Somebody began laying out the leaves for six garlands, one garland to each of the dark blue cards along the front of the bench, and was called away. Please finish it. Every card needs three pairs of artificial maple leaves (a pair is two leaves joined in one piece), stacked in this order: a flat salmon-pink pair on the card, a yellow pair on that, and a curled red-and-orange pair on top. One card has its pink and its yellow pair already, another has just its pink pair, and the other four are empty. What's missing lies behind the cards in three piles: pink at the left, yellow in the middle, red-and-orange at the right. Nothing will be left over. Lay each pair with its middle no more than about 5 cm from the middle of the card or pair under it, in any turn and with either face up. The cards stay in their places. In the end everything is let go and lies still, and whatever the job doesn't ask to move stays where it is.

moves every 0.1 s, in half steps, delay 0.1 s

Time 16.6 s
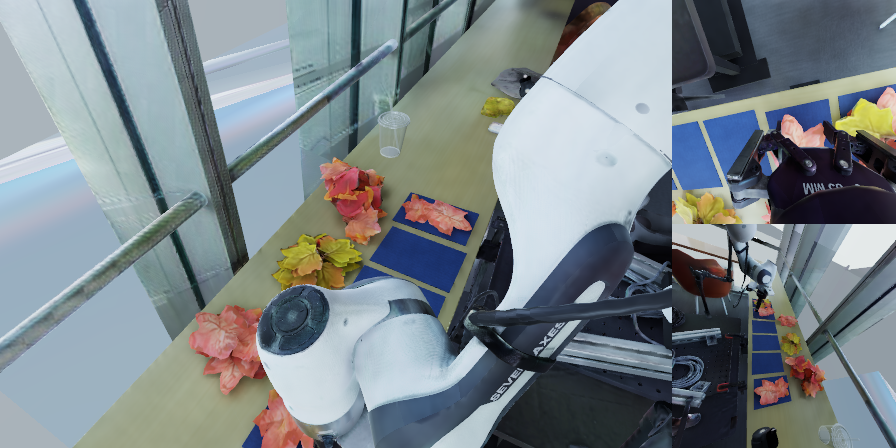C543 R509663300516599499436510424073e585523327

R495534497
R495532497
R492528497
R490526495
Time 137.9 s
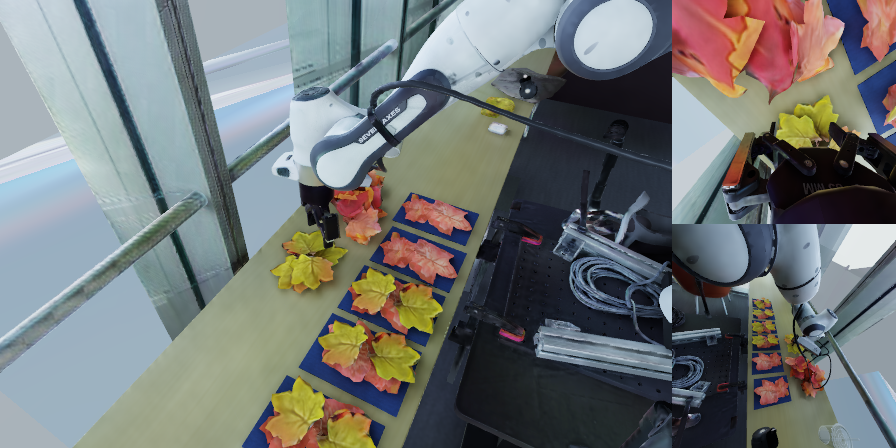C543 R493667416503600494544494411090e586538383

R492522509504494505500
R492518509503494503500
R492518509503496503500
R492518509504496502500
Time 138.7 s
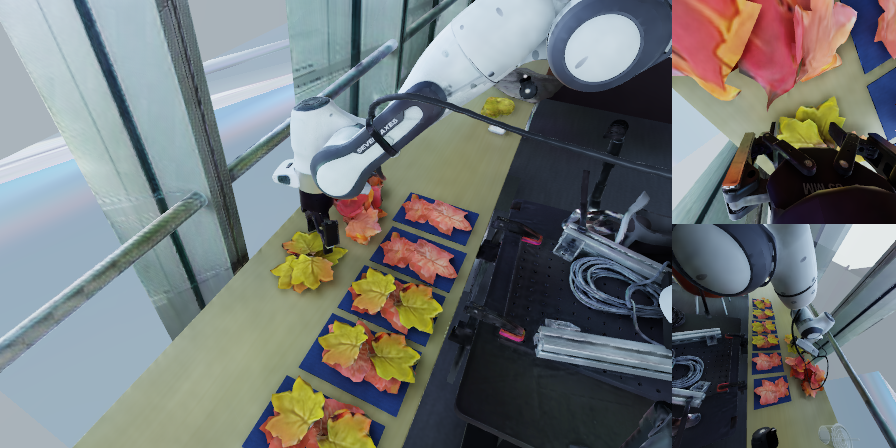C543 R492671416502600494544493411090e585542384

R495502510504496502500
R495502510504496502500
R497502508503496503500
R497502505
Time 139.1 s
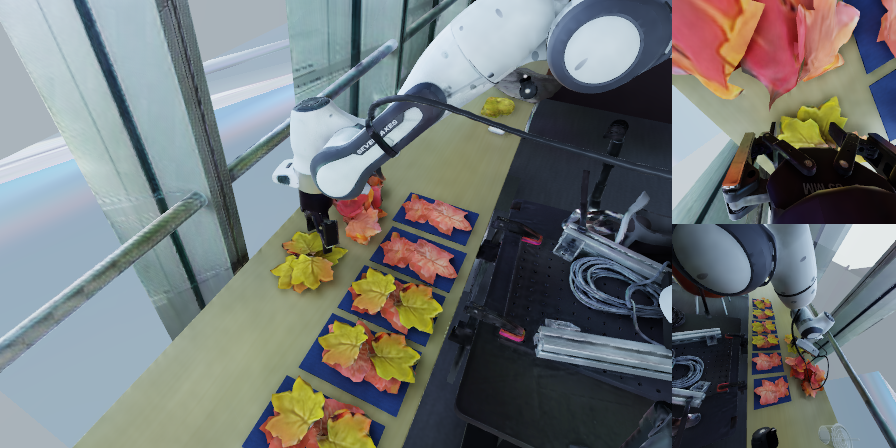C543 R492671416502600495545495411090e585542383

hold
hold
hold
hold
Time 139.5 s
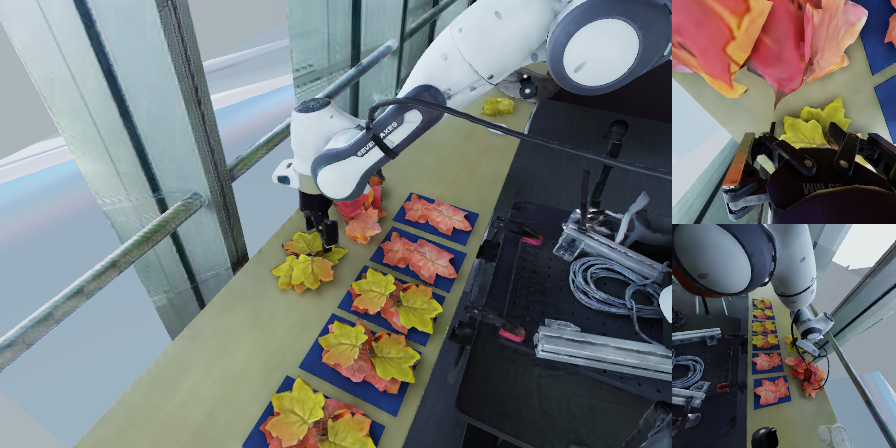C543 R492671417501600496547496412090e585542383

R500500497
R500500497
hold
hold
hold
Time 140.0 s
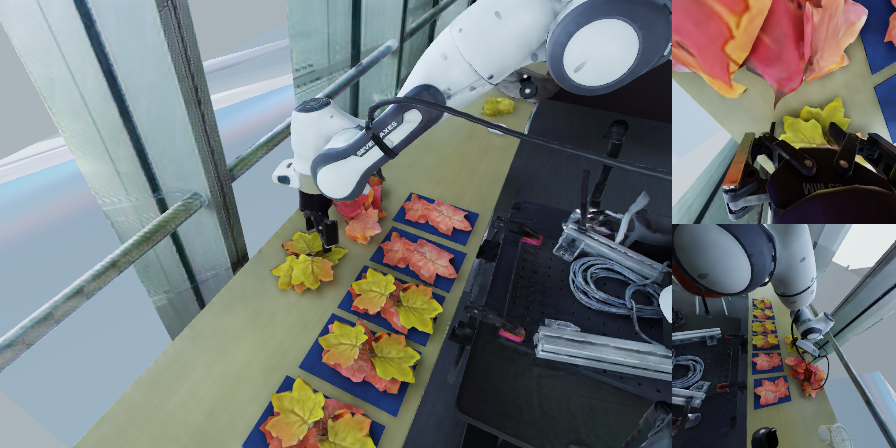C543 R491671417501600496546496412090e585542383

hold
R502500499500500500460
R502500499500500500460
R502500499500500500460
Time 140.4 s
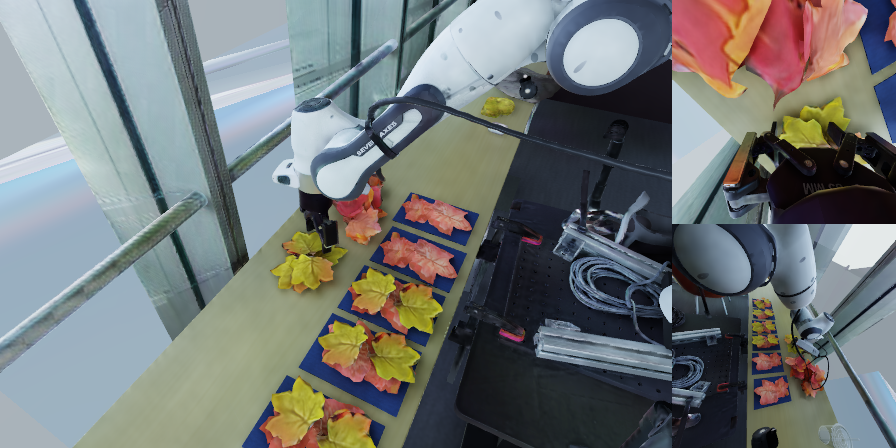C543 R491671417501600496546496411082e585542383

R502500499500500500465
R502500499500500500475
R502500499500500500479
R502500499500500500479
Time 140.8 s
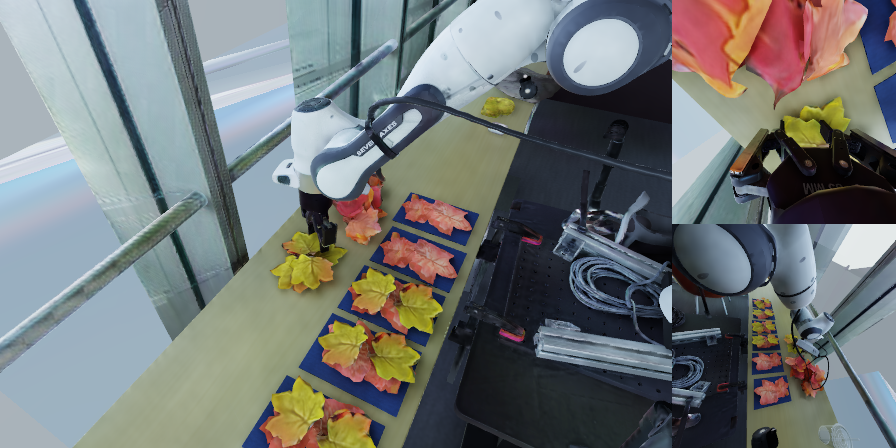C543 R491671417501600496546496411063e585542383

R502500499500500500479
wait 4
R502494499
R502490499
R502476499
R502462499
R503438497
R506420498
R517400496
R532388494
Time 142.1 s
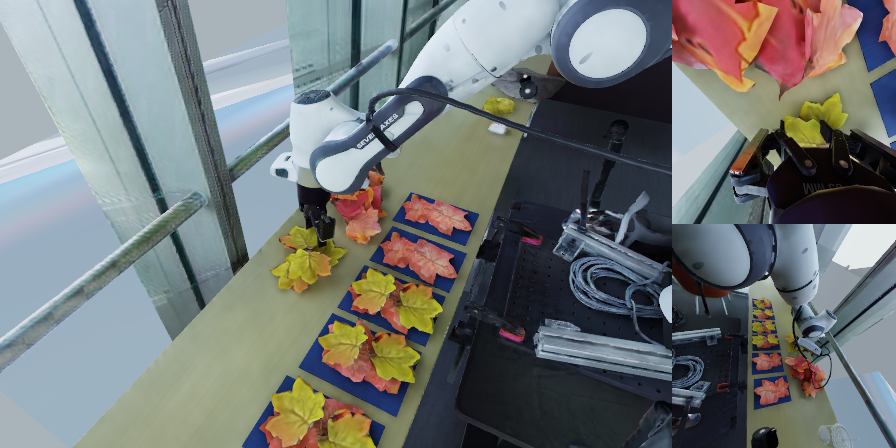C543 R490666418499600497547498412063e586538383

R564394495498500494490
R592404497496500493490
R591430496496500493490
R579452493496500495490
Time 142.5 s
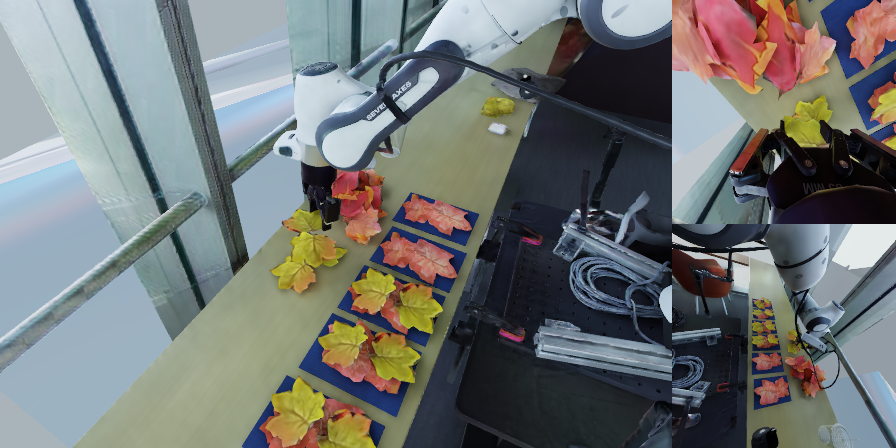C543 R494654419500600497546498411063e589527382

R557468490
R541478486
R526482488
R516482488
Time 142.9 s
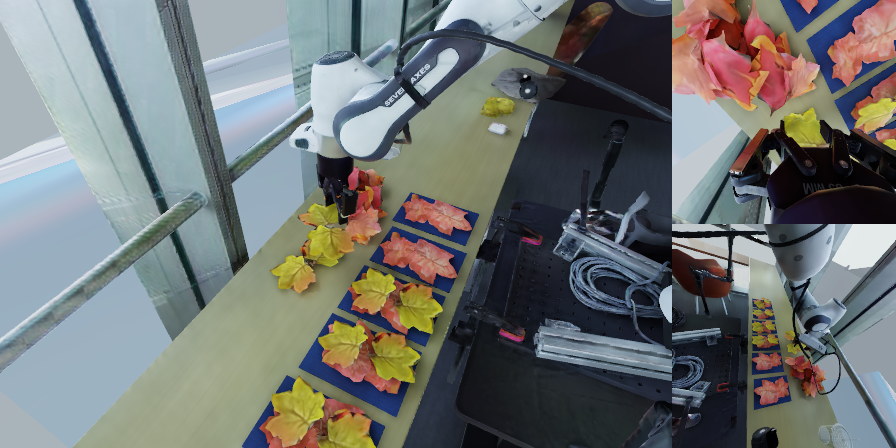C543 R502651419501600497546497411063e593520382

R509482492
R505480493
R503482495
R502482496
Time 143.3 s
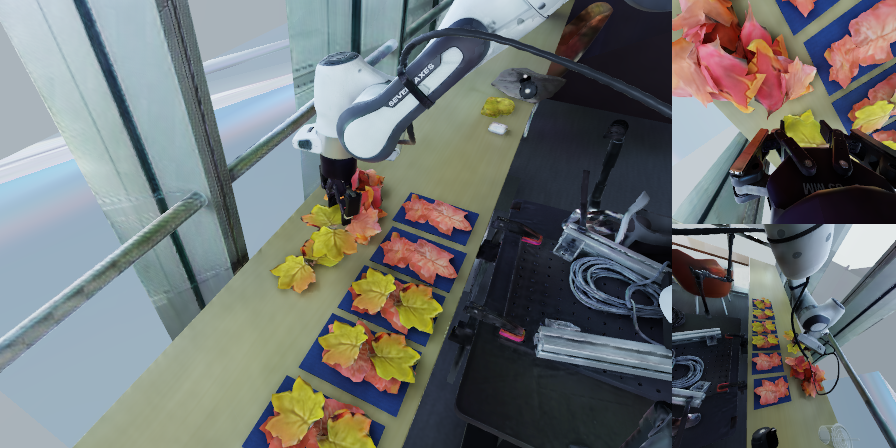C543 R504651418502600497546496411063e594518382

R502484496
R502488496
R503494497
hold
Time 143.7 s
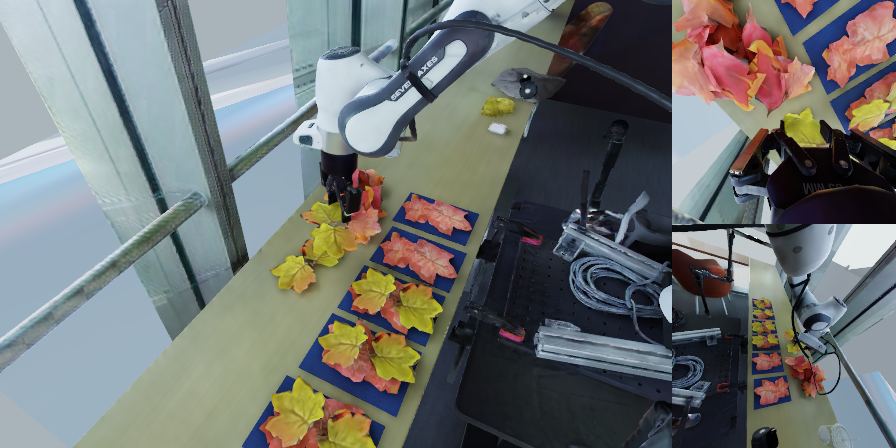C543 R504648418501600496546496412063e595517382

hold
hold
hold
hold
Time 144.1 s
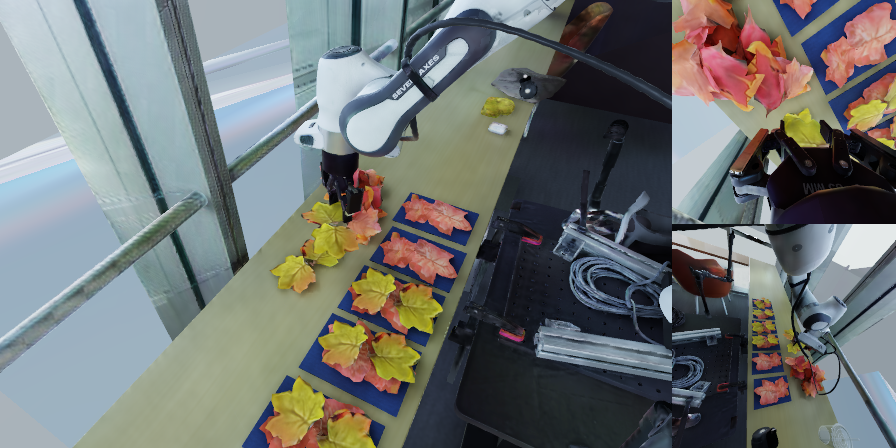C543 R504648417501600496547496412063e595516382

hold
R510504499502496499490
R521506500502492499490
R537510500504476499490
R548510501506462500490
R554508504507452499490
R558506503510448499490
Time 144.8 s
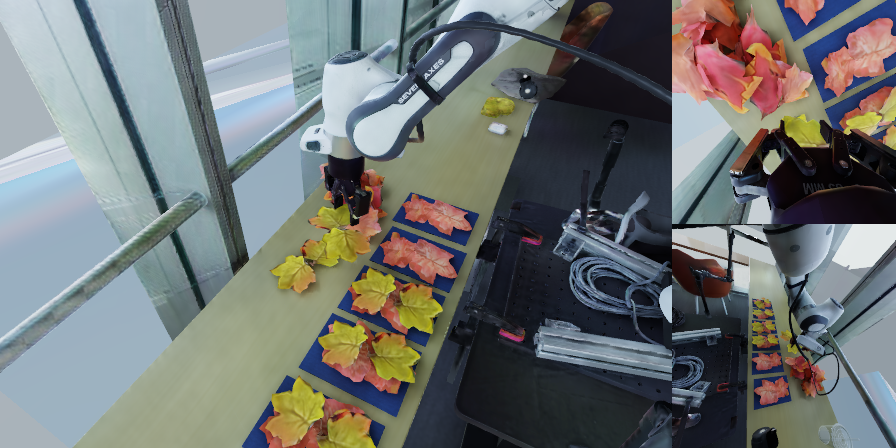C543 R509650417502600496557495418063e596515382

R557504501510446499490
R557504501510444499490
R555506500510444499490
R554506501509444498490
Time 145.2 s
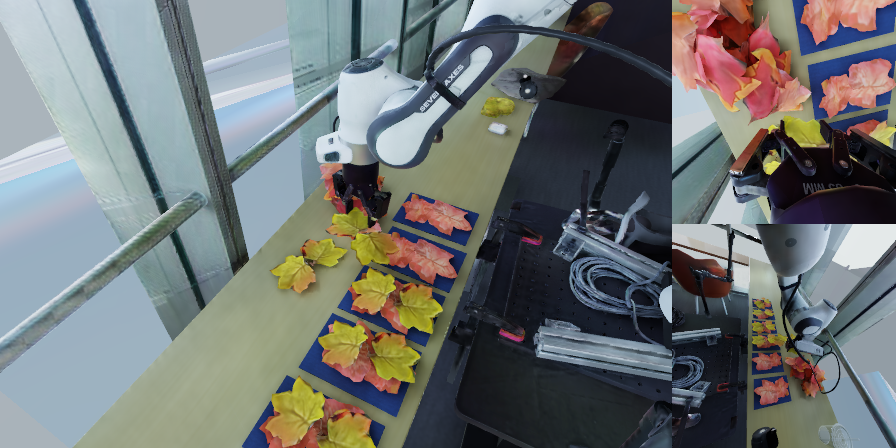C543 R517653417504600500576497435063e599512383

R554508501509444498490
R552508503509444498490
R551508501509444498490
R549508502509444498490
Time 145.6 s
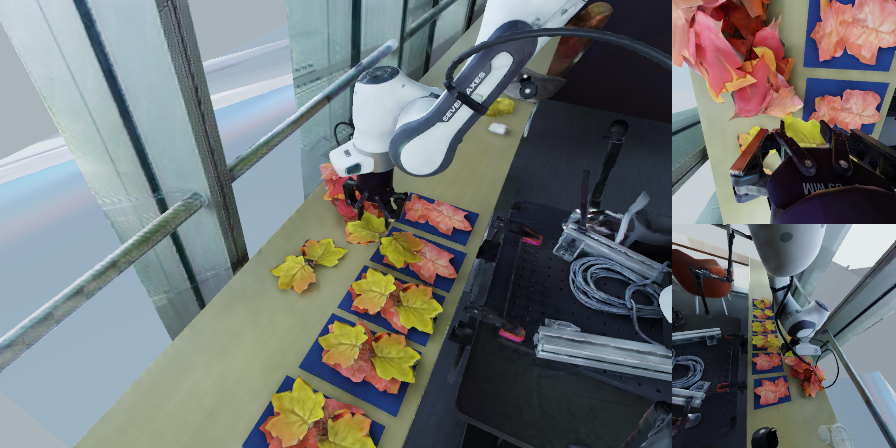C543 R524655417506600504591496459063e602510384

R548510501506444498490
R547512502506444498490
R544514502506452498490
R542516503506458498490
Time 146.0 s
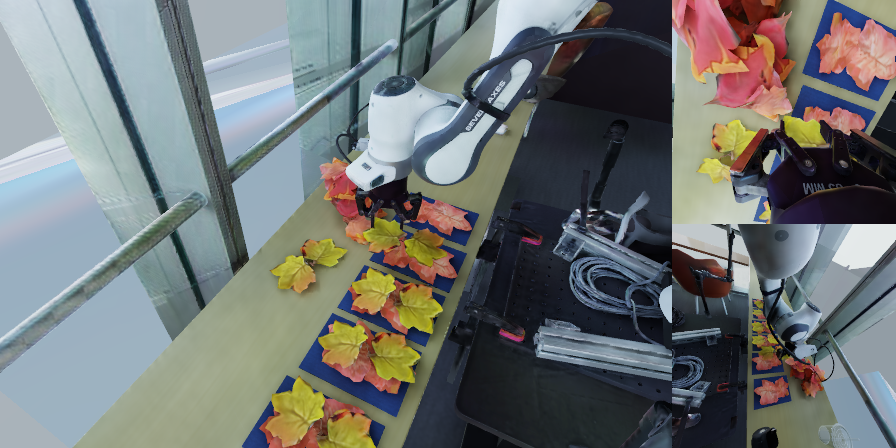C543 R532658416507599507599494485063e604508385

R534518503506472500490
R528518505504482502490
R518518508504490502490
R510518512504494502490
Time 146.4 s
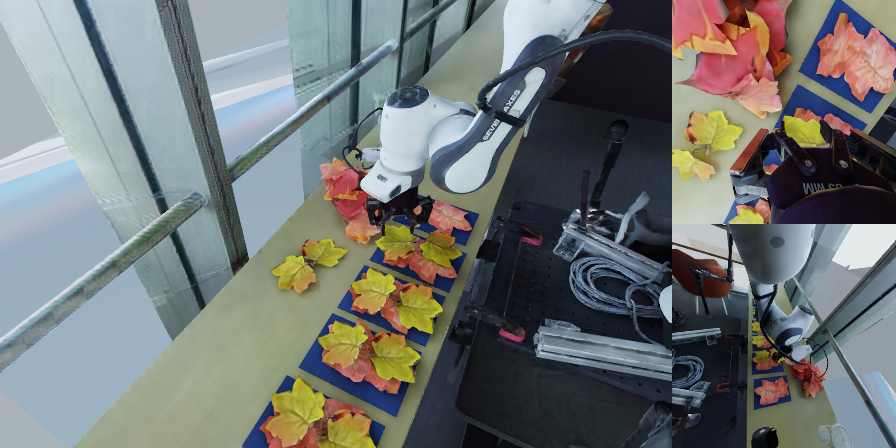C543 R537661415508599509600493498063e604508386

R502518514505496503490
R496520514505498503490
R495522512
R493524511
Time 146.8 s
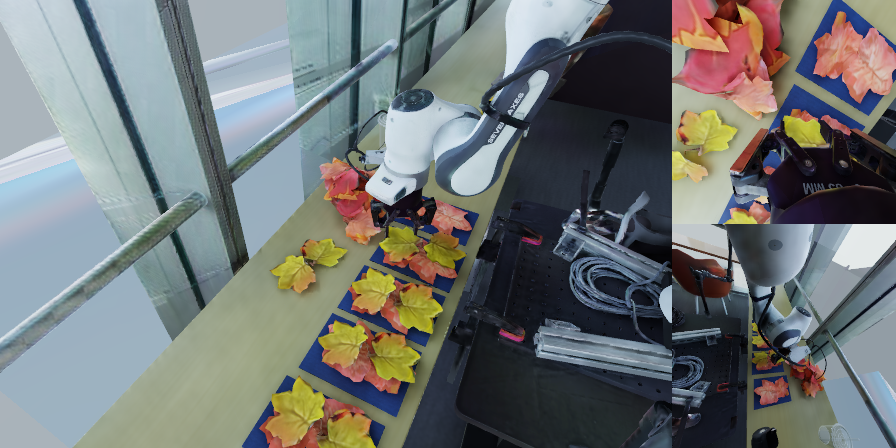C543 R539662415508599509600493499063e605508386

R491522511
R491522511
R488518510505498503524
R488516510505500503524
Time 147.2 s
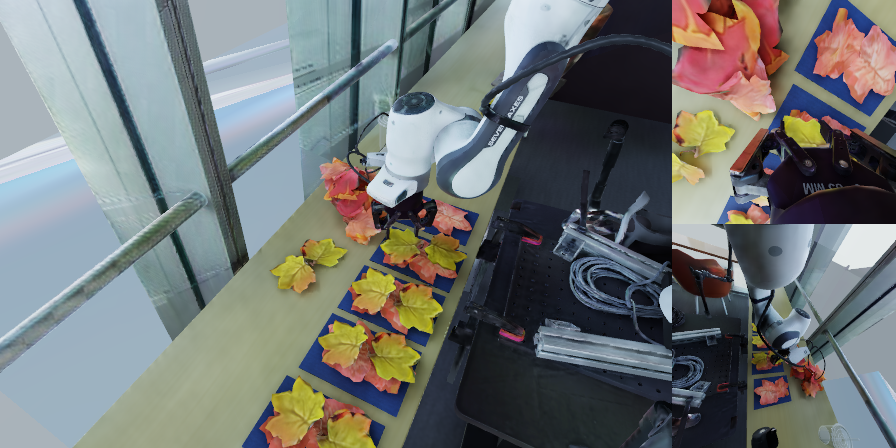C543 R540664415507599509600493500063e604509386

R486514512505500503524
R486514512504500502515
R488514513504500502506
R488514513
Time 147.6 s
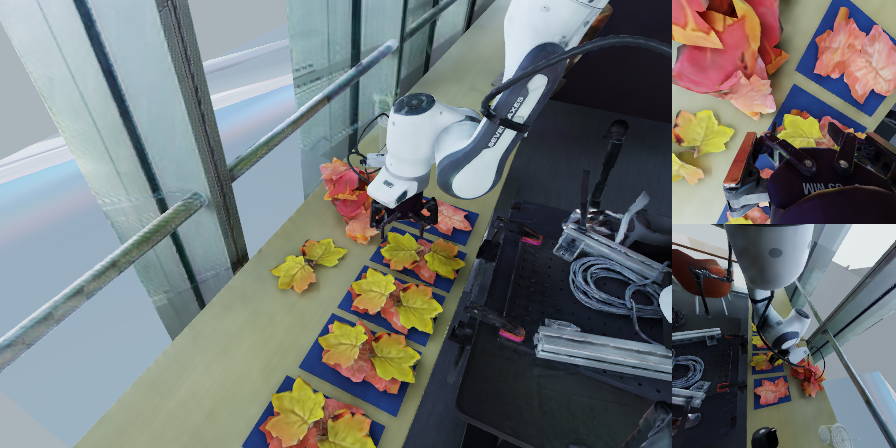C543 R540664415507599509600493500087e604509386

R486512512
R488510508
R491506505
R494502502
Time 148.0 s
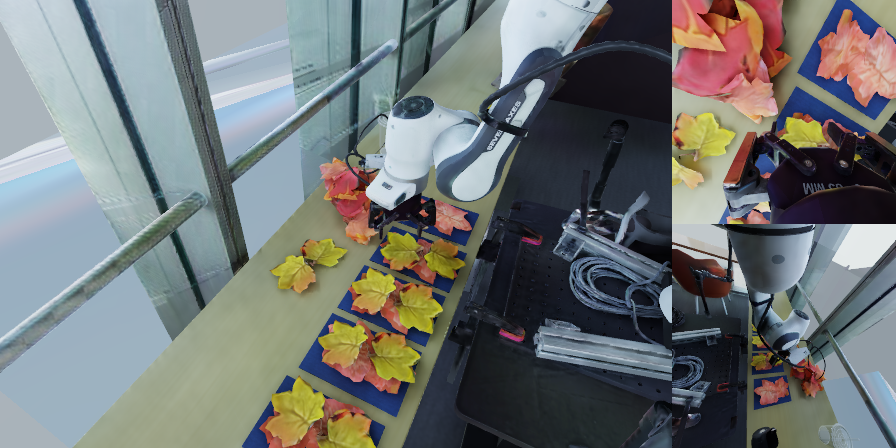C543 R539666416507599510600493500087e603511386

hold
hold
R502486499
R503474497
